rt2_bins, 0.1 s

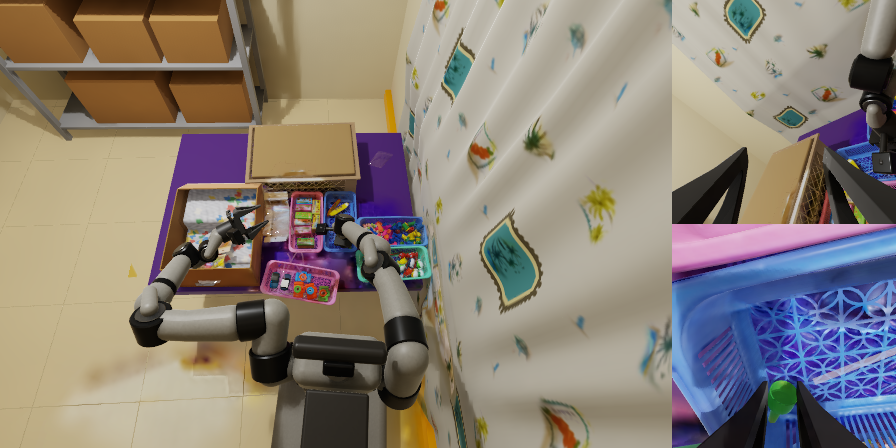R 500 6 24, -2 0 -100, 99 -10 -2, 19. L 414 265 362, 55 -83 8, -54 -42 -73, 52. Camera -118 8 1329, 48 2 -88, 9 -100 2

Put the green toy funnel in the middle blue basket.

0 128 128 128 128 128 128 218 128 128 128 128 128 128 106
